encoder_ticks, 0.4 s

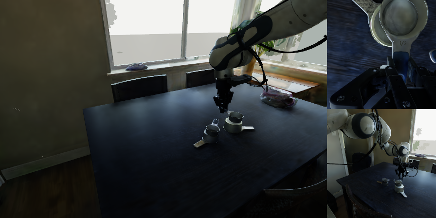R joints -9 64 1 -62 -5 116 -15, 708 -127 87, -18 -3 -98, -15 99 -1, 24. Camera 195 499 475, 79 -42 -46, -47 -88 0
1941,2781,2054,1345,1995,3371,1872,24

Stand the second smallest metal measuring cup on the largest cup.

1934,2817,2056,1393,1999,3363,1863,0
